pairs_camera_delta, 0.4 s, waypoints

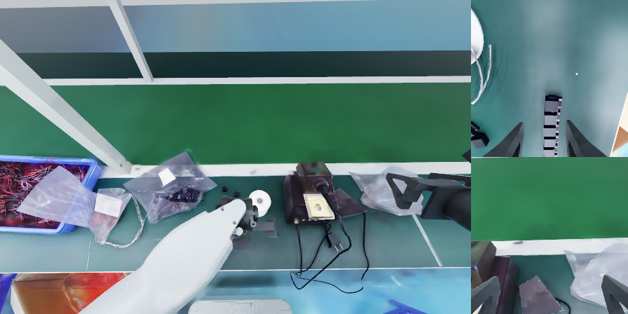R 382 46 384, 1 -39 92, 100 2 0, 89. L 2 218 516, 0 53 85, -2 85 -53, 36. Camera 605, 0 -54 -84

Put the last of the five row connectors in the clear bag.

R: grip=+1 | L: position x=+6 y=+30 z=+27 rotation rx=-0.6 ry=+1.3 rz=+2.0 grip=+1
